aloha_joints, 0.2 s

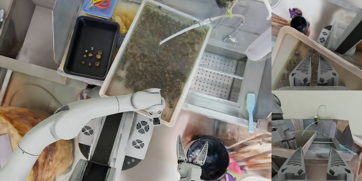R joints -154 -3 49 -152 40 -24 21, 335 -410 254, 92 3 -38, 2 -100 -2, 119. L joints -10 -17 119 -55 -25 -4 -63, 442 -212 125, -2 -10 -99, -37 92 -8, 30. Camera 374 -127 1400, 10 3 -99, 25 -97 0
[-0.176, -0.292, 2.083, -0.953, -0.433, -0.064, -1.106, 0.25, -2.685, -0.054, 0.859, -2.657, 0.693, -0.410, 0.362, 0.99]

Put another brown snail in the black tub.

[-0.170, -0.297, 2.092, -0.958, -0.423, -0.061, -1.093, 0.20, -2.685, -0.054, 0.859, -2.657, 0.693, -0.410, 0.362, 0.99]
